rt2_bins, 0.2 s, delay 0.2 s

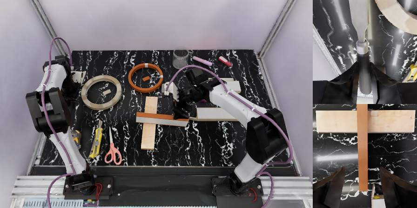R 290 -54 134, 2 70 -72, 100 -4 -1, 60. L 355 427 81, 6 12 -99, -8 -99 -13, 19. Camera -174 7 949, 52 2 -85, 1 -100 -2

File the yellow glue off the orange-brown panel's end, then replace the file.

0 128 128 129 129 127 128 79 128 129 122 128 130 129 255
